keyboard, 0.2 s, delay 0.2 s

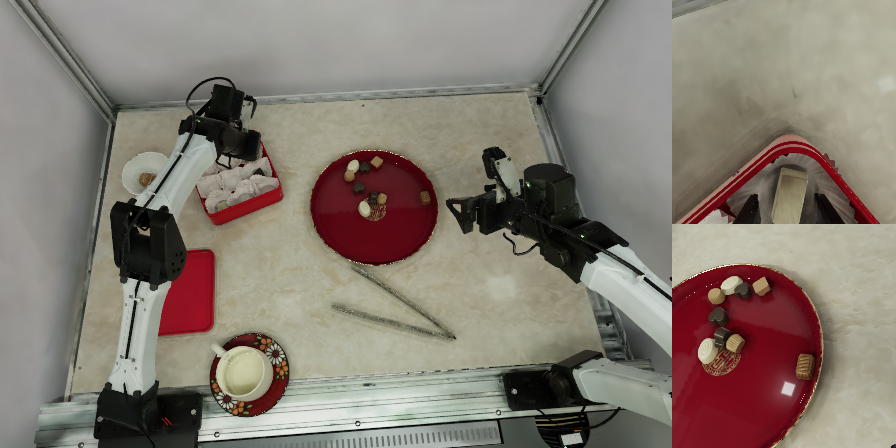R 262 744 378, -44 63 63, 89 20 42, 90. L -216 879 587, 11 88 46, 97 0 -24, 28. Camera 927, 0 92 40, 100 0 0

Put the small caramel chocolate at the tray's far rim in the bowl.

L> d14 r37 s3 i3 l1 z14
